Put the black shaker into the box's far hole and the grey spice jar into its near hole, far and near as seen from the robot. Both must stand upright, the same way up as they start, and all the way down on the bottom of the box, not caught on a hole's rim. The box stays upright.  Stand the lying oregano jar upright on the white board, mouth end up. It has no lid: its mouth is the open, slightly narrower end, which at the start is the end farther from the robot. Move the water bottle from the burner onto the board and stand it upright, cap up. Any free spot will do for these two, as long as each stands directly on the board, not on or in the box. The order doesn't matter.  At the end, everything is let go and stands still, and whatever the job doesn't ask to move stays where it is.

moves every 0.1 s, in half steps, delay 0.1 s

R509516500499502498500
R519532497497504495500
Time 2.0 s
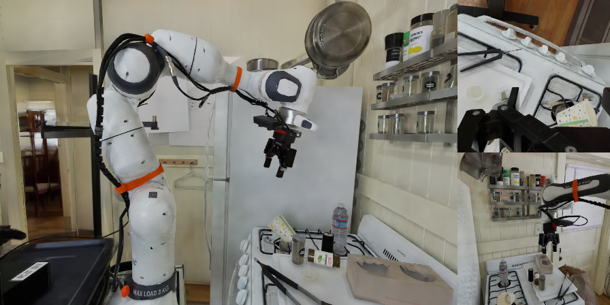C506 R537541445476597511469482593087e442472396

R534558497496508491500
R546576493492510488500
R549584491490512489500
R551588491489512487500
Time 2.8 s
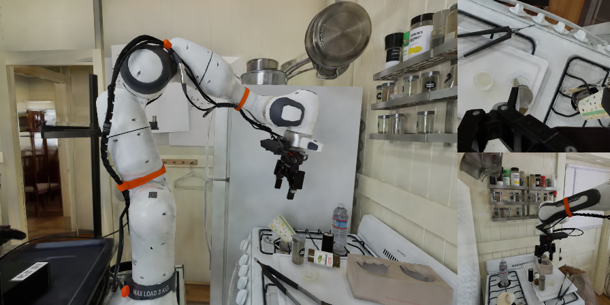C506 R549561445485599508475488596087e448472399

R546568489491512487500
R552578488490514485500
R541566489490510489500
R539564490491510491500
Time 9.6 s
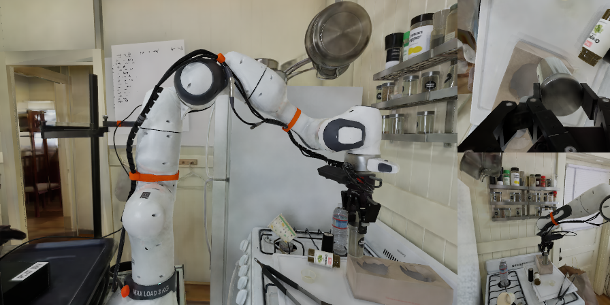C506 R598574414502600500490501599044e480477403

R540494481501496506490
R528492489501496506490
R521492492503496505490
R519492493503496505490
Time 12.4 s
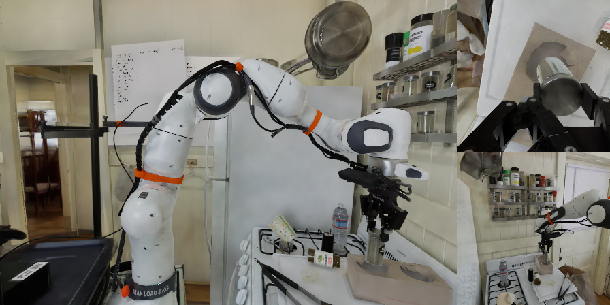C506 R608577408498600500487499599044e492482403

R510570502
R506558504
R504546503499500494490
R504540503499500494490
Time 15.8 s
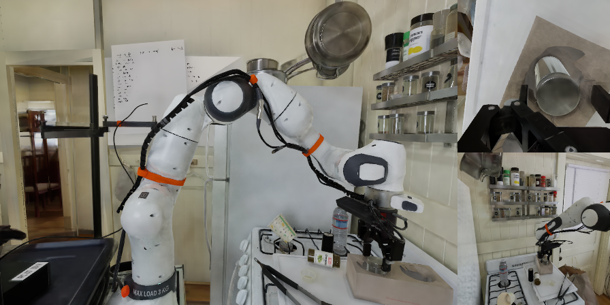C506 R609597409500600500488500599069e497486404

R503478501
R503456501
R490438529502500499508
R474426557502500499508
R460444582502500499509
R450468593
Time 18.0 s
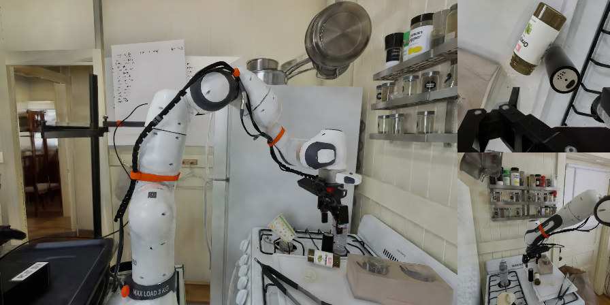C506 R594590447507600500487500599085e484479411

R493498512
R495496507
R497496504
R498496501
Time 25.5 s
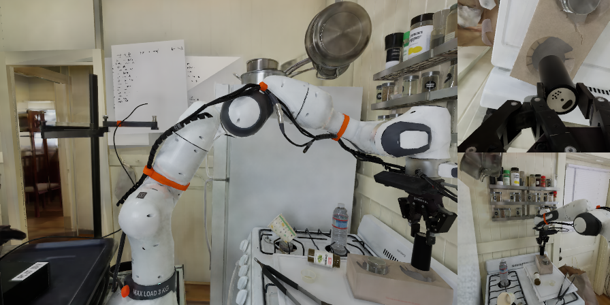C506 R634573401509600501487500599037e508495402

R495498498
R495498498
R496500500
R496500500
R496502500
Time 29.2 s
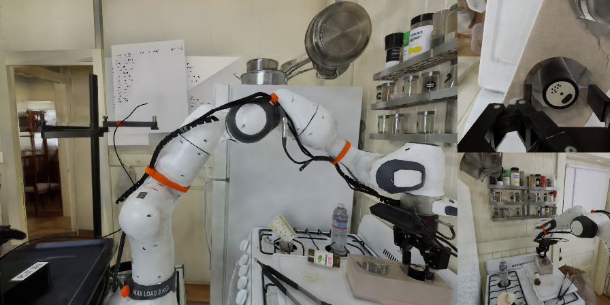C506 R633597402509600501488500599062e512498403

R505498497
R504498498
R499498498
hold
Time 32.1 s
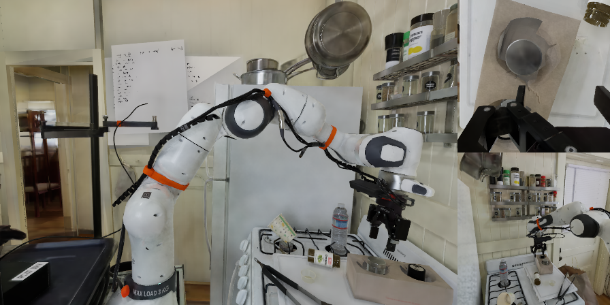C506 R616588419485599497503503600074e509496409

R438496546480524523500
R441496544480524523500
R443498548480524523507
R444502550480526523507
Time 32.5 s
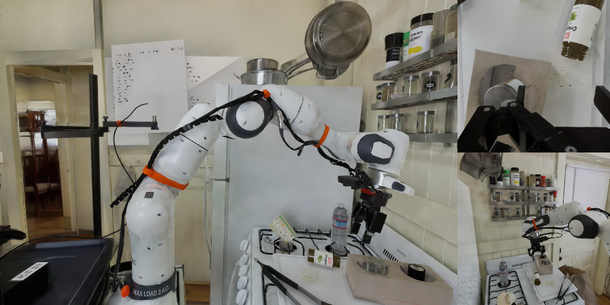C506 R605587427471596494512510599075e509496412

R447504551482524522500
R447512555483526524500
R446518558484528526500
R459518549486526520500
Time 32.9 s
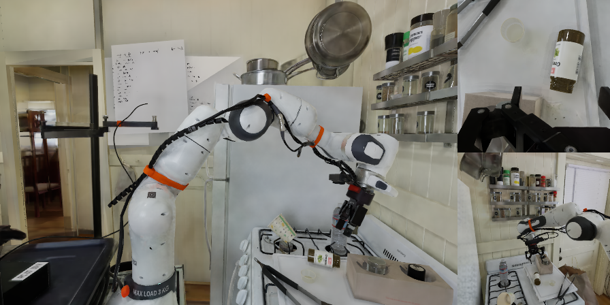C506 R594587435458590491520519596082e510498416

R470530539486524520500
R479534530487522520500
R485538525487522520500
R493536521487520515500
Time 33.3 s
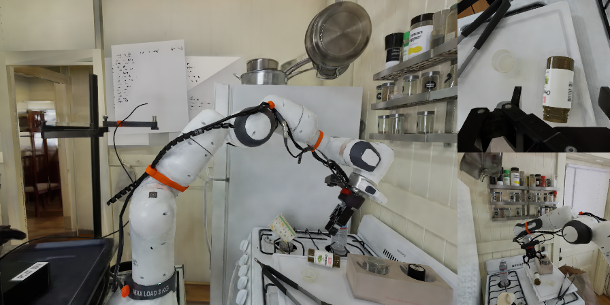C506 R587591441447584491527526593082e513503419

R499532516490516512505
R503528512491514509505
R506522508492512506500
R508520507492512506500
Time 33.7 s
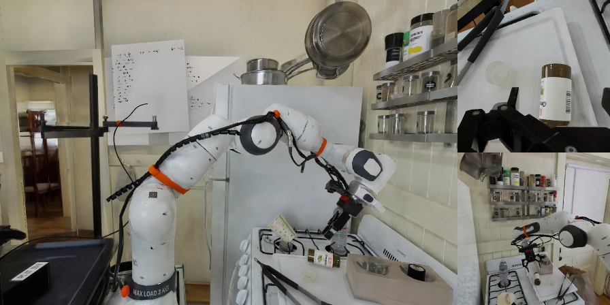C506 R585596443440580492530531590087e516508420

R509518505492510506500
R508518503492510506500
R510518502493510504500
R510512502495508503500
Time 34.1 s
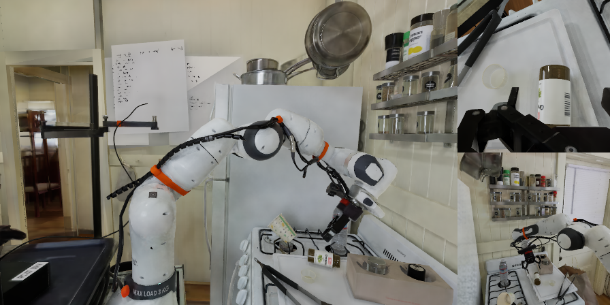C506 R584599444438578492531534589087e518511421

R510506502496508500500
R509502500496506500500
R509500500496506500500
R507500501496506500500
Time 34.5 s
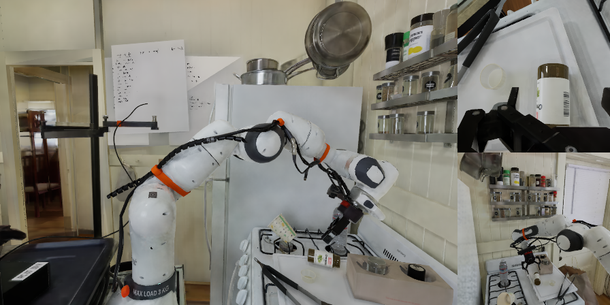C506 R585600444437577493532534588087e519513421

R507502501496506500500
R504502500
hold
hold
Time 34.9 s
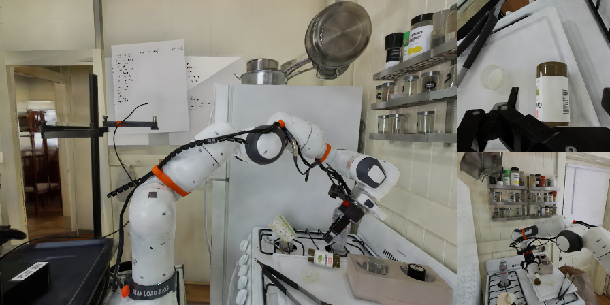C506 R586600444437577493534536587087e520514421

hold
hold
hold
R491518495500500500493
R484538490500500500493
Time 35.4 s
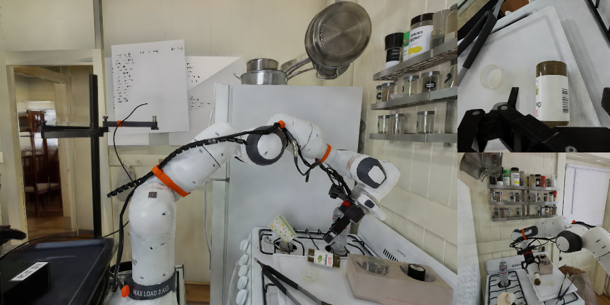C506 R586600444437577493534536587086e520514421

R475556485500500500488
R472570483501500497493
R474562484503498496487
R475550485502498495493
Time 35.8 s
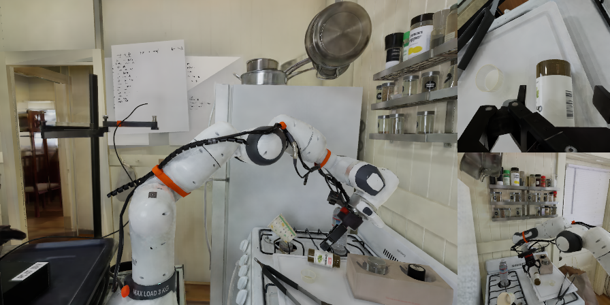C506 R583607443435576493535538586071e520514421

R481528489502496495495
R488512493504496494500
R491500495504496494500
R493496495504496494500
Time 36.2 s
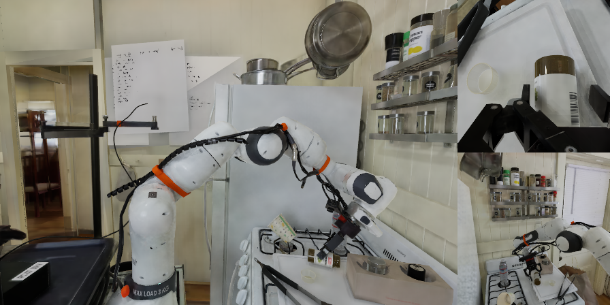C506 R581612442435575493535538586065e520514421

R494496496504496494460
R493498495504496494460
R488498495503496496460
R486502494500496500460
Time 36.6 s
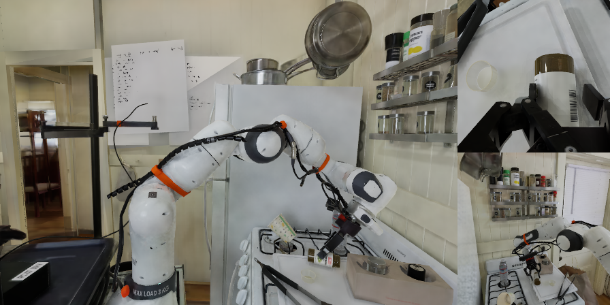C506 R582611442437577494535536586049e519513420

R485508496498498501460
R489510496499498503460
R495506498498498501460
R498506496
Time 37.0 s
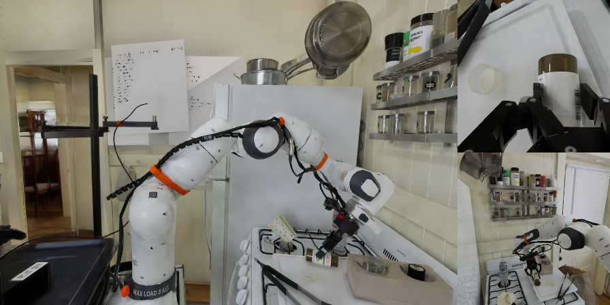C506 R581611442437578494535535587045e518510420

R501506497
R501506497
R501506497
R504492498496500495490
R505476502496498491490
R506472499490498476490
R508468498486498462490
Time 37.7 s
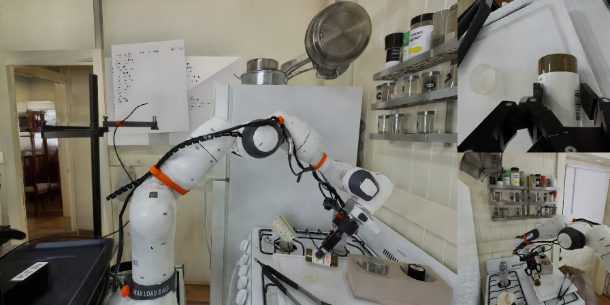C506 R581611442439579492534535587045e516509421

R505466497483500452490
R496466497483500448490
R491468495483500446490
R487472491483500448490
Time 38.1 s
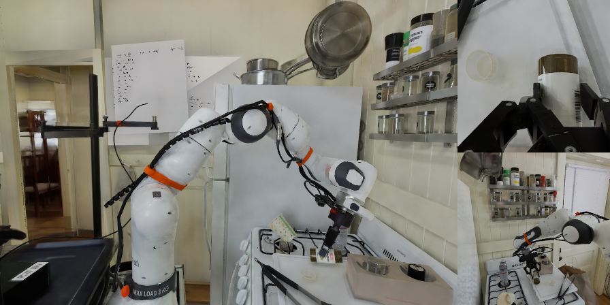C506 R584609441458590484540533586045e507499422

R487474491483502448490
R488478490485502447490
R490480489484502445490
R493482490484502445490
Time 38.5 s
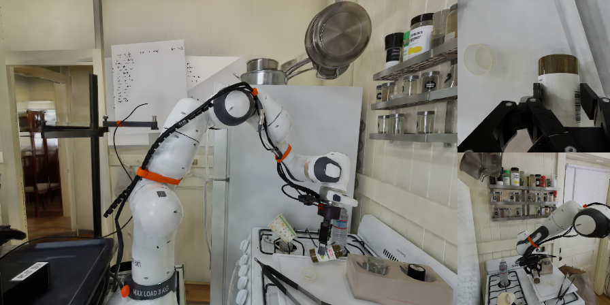C506 R584608441483595475546530584045e495488422

R495482489487502446490
R497484490487502446490
R501486488487502446490
R504486489487502446490
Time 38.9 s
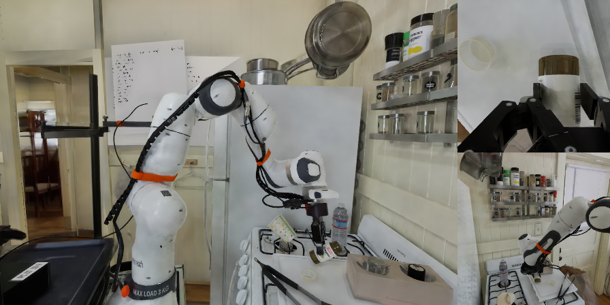C506 R584607439510594467551524583045e485482419

R505486491489502445490
R506488490489502445490
R509488491490502447490
R513488489490502447490
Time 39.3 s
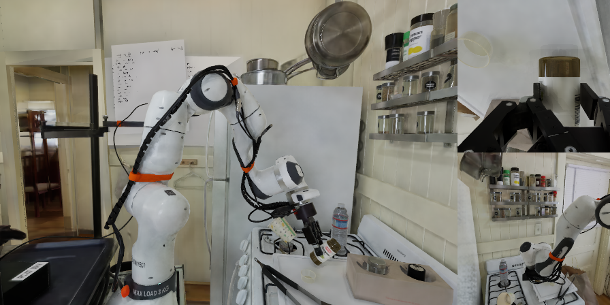C506 R583607438536585460554516583045e479479418

R514488488489504445490
R519488489489504445490
R521486488490504447490
R522486487488504448490
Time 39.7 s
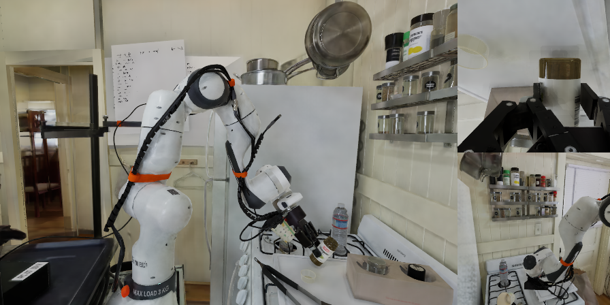C506 R583606438556570457555507583045e477478418

R525486488490506462490
R528486489494508474490
R531486490497508484490
R533486490497508488490
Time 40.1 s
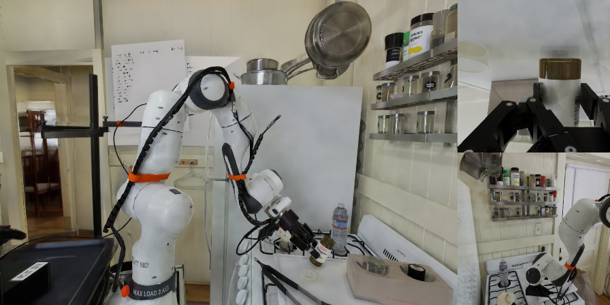C506 R582606437566560455554502584045e476478420

R533486490497508488490
R531486491497508488490
R531486496497506490490
R526486503498502492490
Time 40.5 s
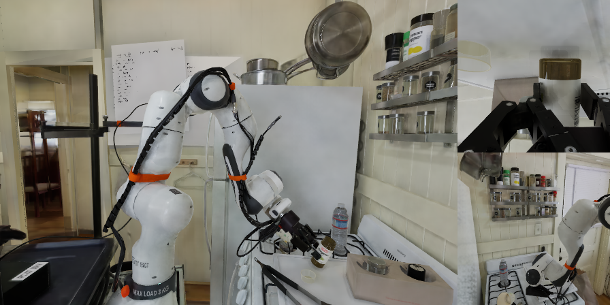C506 R583606436567558453557501582045e477479421

R521488506
R512488505
R504492503
R498494501
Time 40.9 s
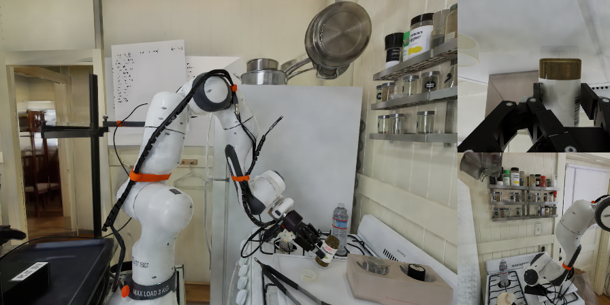C506 R586605436568556452557500582045e478480423

R496498500
R496498500
R496498500
R496498500
R496498500
R496498500
R496498500
R496498500
R496498500
R495498498
R496498497
R496498497
hold
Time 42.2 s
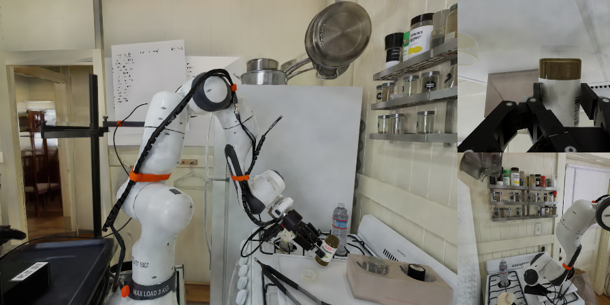C506 R586605436568556453557500582045e478479422

hold
hold
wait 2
R502506499494500492490
R502514499488500484490
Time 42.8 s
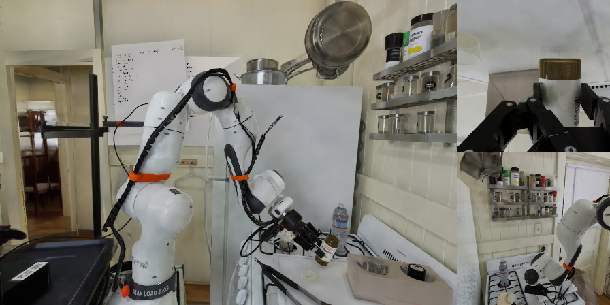C506 R586604436568555452557500582045e478479422

R503520501490500485490
R503526505495502489490
R504526507497502495490
R506518508
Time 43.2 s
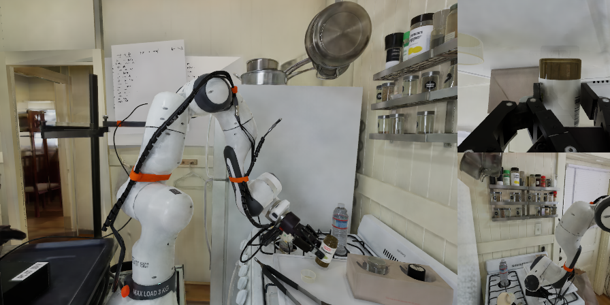C506 R585605435571550450557501582045e478480424

R505514511
R504512513
R501512515
R499514516
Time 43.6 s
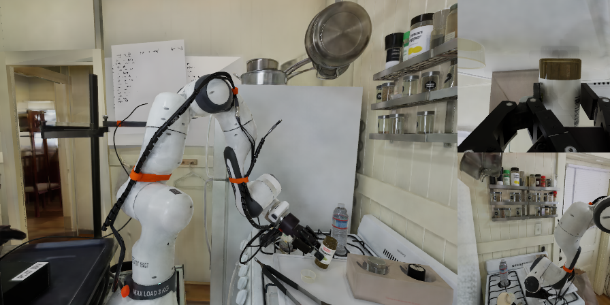C506 R585606435571550450557501582045e479480424

R496514515
R496516515
R494516514
R493518512
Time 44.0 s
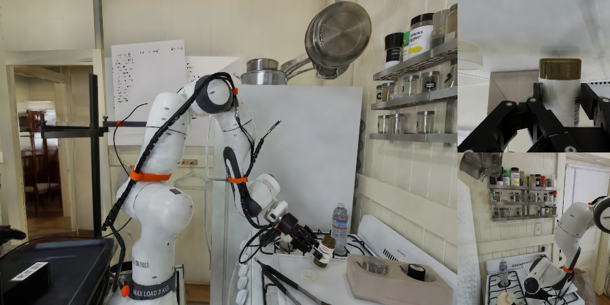C506 R584606437572549451556501583045e479480425

R494516510
R496516506
R498516505
R497514504
